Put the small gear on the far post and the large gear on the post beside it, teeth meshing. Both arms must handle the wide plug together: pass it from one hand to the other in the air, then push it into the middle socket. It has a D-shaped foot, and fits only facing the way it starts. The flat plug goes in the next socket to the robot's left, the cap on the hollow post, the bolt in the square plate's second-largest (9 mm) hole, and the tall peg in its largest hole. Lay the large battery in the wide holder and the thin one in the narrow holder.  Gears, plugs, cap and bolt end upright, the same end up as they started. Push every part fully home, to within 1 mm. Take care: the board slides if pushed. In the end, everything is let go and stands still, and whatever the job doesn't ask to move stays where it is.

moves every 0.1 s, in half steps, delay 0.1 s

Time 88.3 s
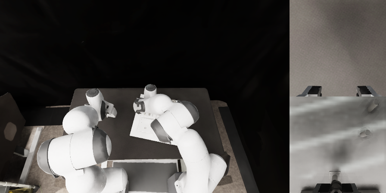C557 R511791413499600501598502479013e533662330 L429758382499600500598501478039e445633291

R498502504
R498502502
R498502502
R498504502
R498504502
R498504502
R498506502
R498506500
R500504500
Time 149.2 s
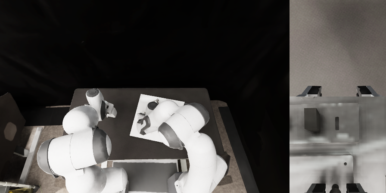C557 R513794382497600502597503477024e540651322 L429758382499600500598501478039e445633291

R496498502
R496494502
R498492502
R500468500
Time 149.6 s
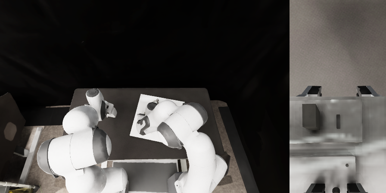C557 R513795382497600502597503478025e539652322 L429758382499600500598501478039e445633291

R502444500
R520414502
R543390505
R573408506496498496508
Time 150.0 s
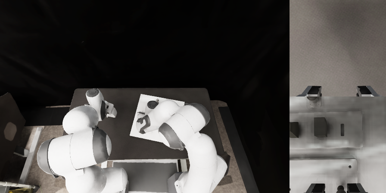C557 R512790385496600504597505478025e541650320 L429758382499600500598501478039e445633291

R595436504496498496508
R607468504496496494507
R590488497494496494500
R590498501494496494500
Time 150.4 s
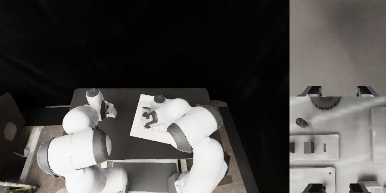C557 R523781388496600504597505478031e548645316 L429758382499600500598501478039e445633291

R587498503494496496500
R585498505496496496500
R579498504496496496500
R556498498496496496500
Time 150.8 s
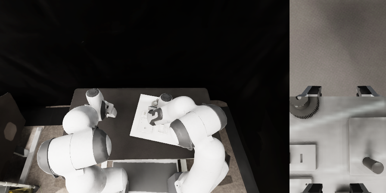C557 R534782391497600503598503478031e551644318 L429758382499600500598501478039e445633291

R546498494496496496500
R540500495496496496500
R540500495496498498500
R540502495494498498500
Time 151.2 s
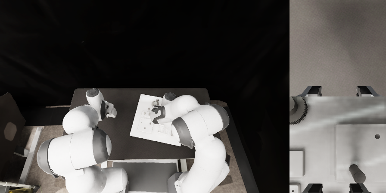C557 R540782393497600503598503479031e553644319 L429758382499600500598501478039e445633291

R536502495494498498500
R532504493494498498500
R528504494
R526504494
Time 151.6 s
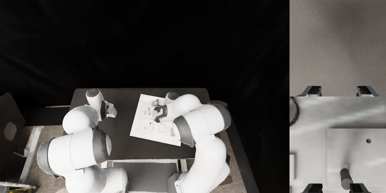C557 R544782393498600503598503480031e555644320 L429758382499600500598501478039e445633291

R524504494
R517504493
R513502491
R509502491
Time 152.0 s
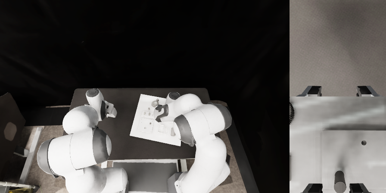C557 R546782394498600502598503480031e556644321 L429758382499600500598501478039e445633291

R507502491
R507502491
R507502491
R507502493
R506500496
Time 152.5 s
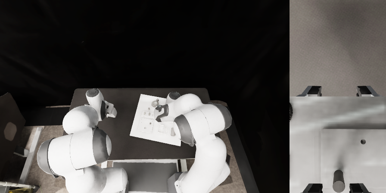C557 R547783393498600501598502480031e556644321 L429758382499600500598501478039e445633291

R504500498
hold
hold
hold
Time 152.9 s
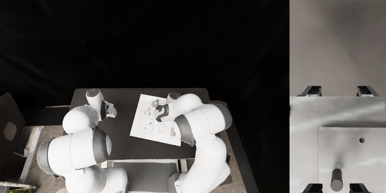C557 R547783393498600500598502480031e556645321 L429758382499600500598501478039e445633291

R502510500
R502520500
R502526498
R500524500
R496524504
R493524507
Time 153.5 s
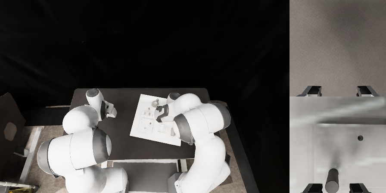C557 R549785392499600498598501481031e555645322 L429758382499600500598501478039e445633291

R491524509
R491526509
R491526511
R491522511
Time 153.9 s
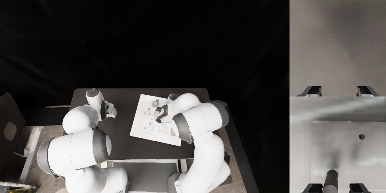C557 R549788391499600498598501481031e555647324 L429758382499600500598501478039e445633291

R491516511
R491510511
R491508511
R491506509
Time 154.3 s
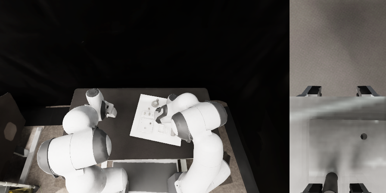C557 R549789392499600498598501481031e554648325 L429758382499600500598501478039e445633291

R493506507
R494504504
R498502502
hold
